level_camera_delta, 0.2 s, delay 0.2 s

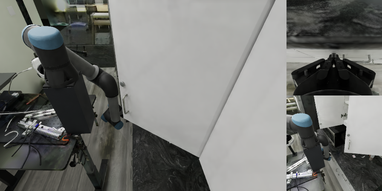R -116 1122 965, 57 82 4, 7 0 -100, 1. Camera 1037, 0 64 77, 100 0 0

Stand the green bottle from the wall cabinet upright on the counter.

R487492499500500500528
